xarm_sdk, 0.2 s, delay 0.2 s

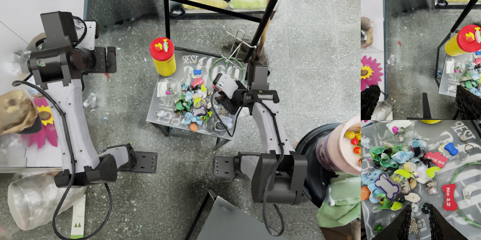R 249 -114 91, 26 56 -79, 87 -49 -6, 25. L 273 261 318, 46 2 -89, 3 -100 -1, 94. Camera -30 -17 982, 20 4 -98, 6 -100 -3
right.set_servo_cartesian([249.4, -113.9, 90.9, -175.7, -37.7, 58.2])
right.set_gripper_position(224)
left.set_servo_cartesian([273.3, 260.6, 318.1, -179.6, -27.7, 1.6])
left.set_gripper_position(850)

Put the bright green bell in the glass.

right.set_servo_cartesian([288.1, -158.8, 95.6, -178.3, -48.7, 58.9])
right.set_gripper_position(213)
left.set_servo_cartesian([273.3, 260.5, 318.3, -179.6, -27.7, 1.6])
